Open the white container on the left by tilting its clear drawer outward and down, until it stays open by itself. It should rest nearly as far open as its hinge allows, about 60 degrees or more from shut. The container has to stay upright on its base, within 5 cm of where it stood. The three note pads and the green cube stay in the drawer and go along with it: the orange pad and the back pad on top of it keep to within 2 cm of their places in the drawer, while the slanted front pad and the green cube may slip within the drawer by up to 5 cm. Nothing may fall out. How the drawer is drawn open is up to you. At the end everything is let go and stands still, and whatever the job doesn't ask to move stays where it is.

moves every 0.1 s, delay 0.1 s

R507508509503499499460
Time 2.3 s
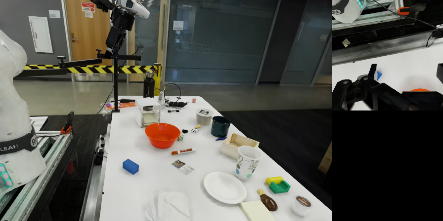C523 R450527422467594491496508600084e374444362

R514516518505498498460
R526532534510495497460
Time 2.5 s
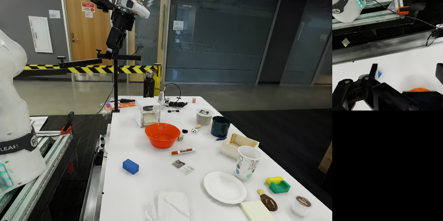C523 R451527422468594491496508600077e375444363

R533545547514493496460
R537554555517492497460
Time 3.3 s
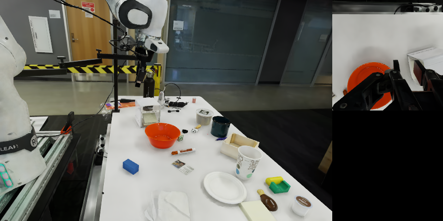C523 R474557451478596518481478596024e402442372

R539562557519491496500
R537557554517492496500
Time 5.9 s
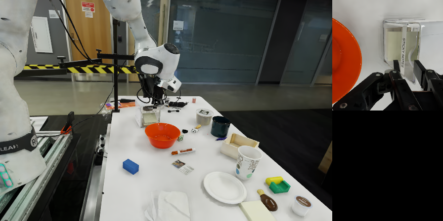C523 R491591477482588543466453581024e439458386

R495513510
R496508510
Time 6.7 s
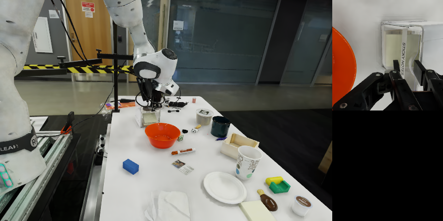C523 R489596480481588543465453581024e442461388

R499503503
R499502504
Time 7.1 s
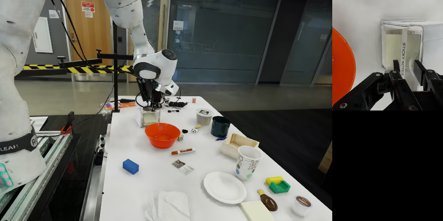C523 R489596481481588544465453581024e443462388

R495501511
R493501514
R492501516
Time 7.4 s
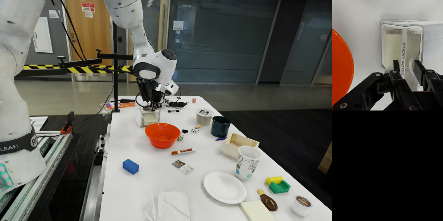C523 R489596482482588544465453581024e443462389

R492502516
R493502516
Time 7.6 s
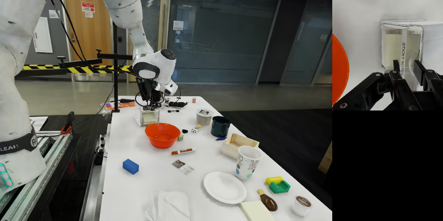C523 R488596484482588544464452580024e443462389

R494502513
R495502511
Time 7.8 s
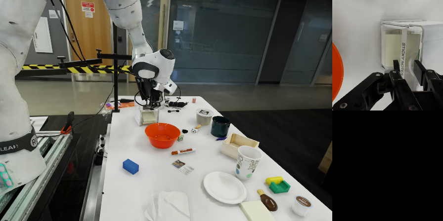C523 R487596486481588544464452580024e443463390

R496502508
R497502505
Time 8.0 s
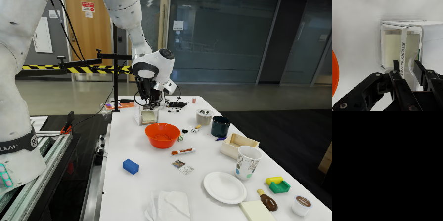C523 R486596487481588544465452580024e443463391

R498502504
R498502503
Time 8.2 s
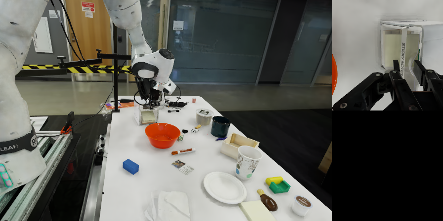C523 R486596487481588544465452580024e443463391

R499502503
R499502502
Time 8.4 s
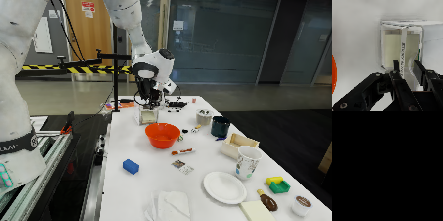C523 R486596488481588544465452580024e443463391

R499502502
R500502501
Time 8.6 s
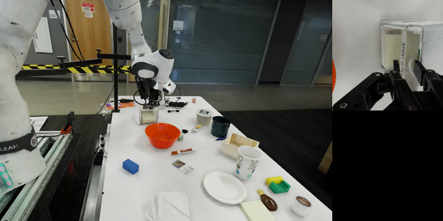C523 R486596488481588544465452581024e443463391

hold
hold
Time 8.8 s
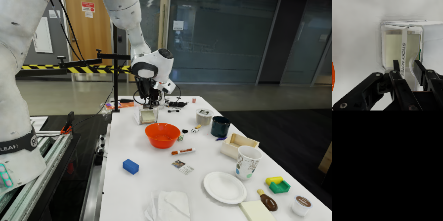C523 R486596488482588543466453581024e442463392

R500501498
R500501498
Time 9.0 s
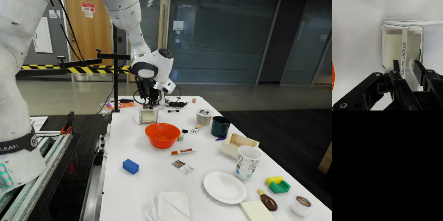C523 R486596489482588543466453581024e442463392

R500501498
R500501498
R500501498
R500501498
R500501498
R500501498
R500501498
R500501498
R500501498
hold
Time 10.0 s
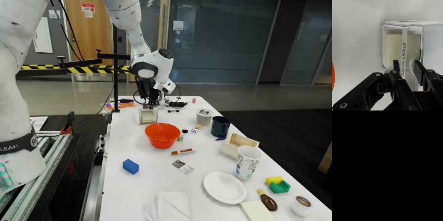C523 R486596489482588543466453581024e442463392

hold
hold
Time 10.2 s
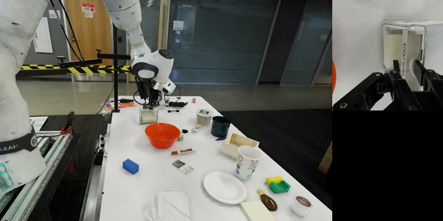C523 R486597488482588543466453582024e442464392

R499498500
R499498500
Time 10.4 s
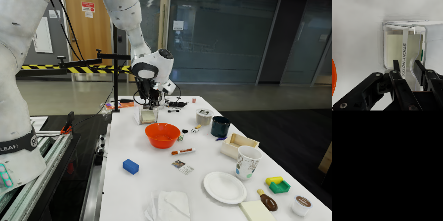C523 R486597488482588543466453582024e443464392

R499498500
R499498500
R499498500
R500500499499500499500
R501502499
R503503494495500498500
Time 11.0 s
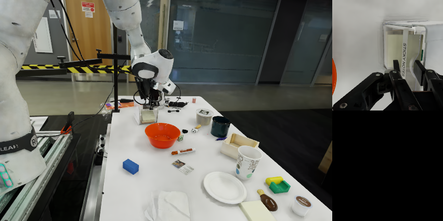C523 R486597488482589543465454582024e443464392

R505504490492501497500
R506505484488501495500
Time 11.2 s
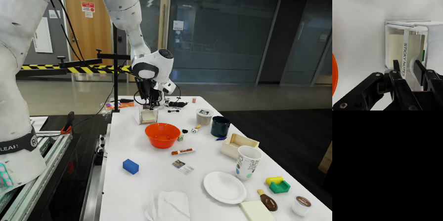C523 R486598487482590541464456582024e442464393

R507504481485502494500
R508503478482502493500
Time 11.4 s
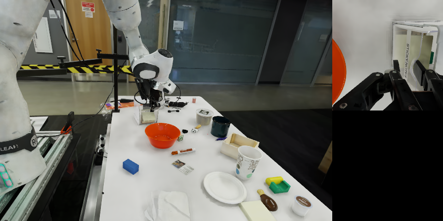C523 R488600485485592535462462584024e441464394

R508502476480502493500
R508503476480502493500
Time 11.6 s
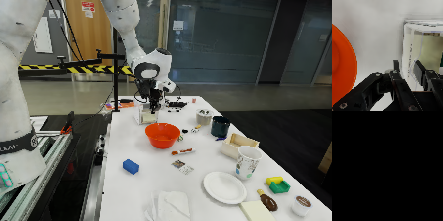C523 R489601482488595529461469587024e440464396

R508504476480502493500
R508507477482503494500
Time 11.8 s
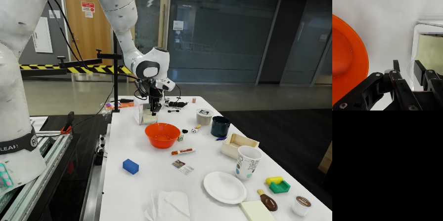C523 R491603478494598517460482590024e436463400

R508510478483503495500
R507512482484503495500
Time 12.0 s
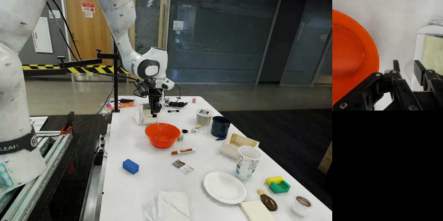C523 R491604475497599510459490591024e435463401

R507514485484502495500
R506511492488502497500
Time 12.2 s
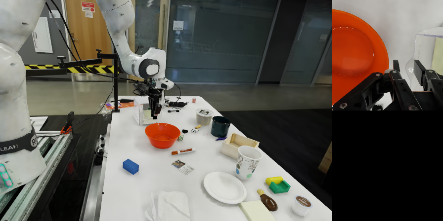C523 R493606471501600500460500592024e433464404

R504507497492502498500
R503500501496502500500
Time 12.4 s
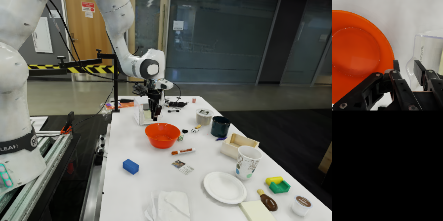C523 R493607470503600495460506591024e432465406

R502494502497502500500
R500492506497502500486
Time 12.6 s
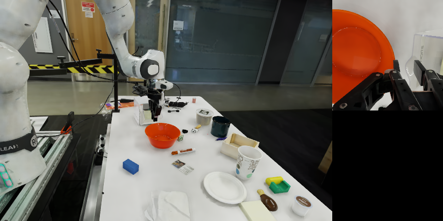C523 R493608470504600494460507591024e432465406

R498493509498502500486
R495494511498502501478
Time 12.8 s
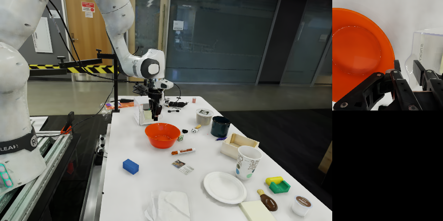C523 R494607470504600494460507591017e432465407

R494496512498502501487
R495498510498502501490
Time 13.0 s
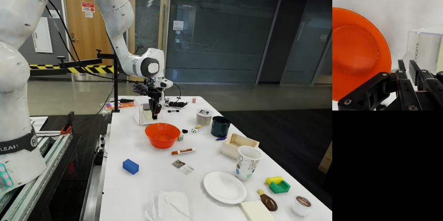C523 R493606472504600494460507591007e431465407

R496501508
R498509505
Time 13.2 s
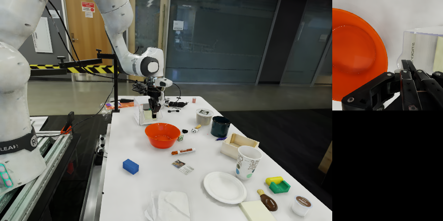C523 R492606473504600494460507591000e431465407

R499516502
R501521499
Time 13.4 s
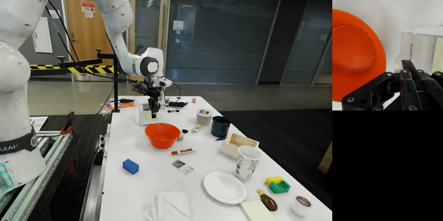C523 R492606473504600493460508591000e431466408

R503523498
R505521498
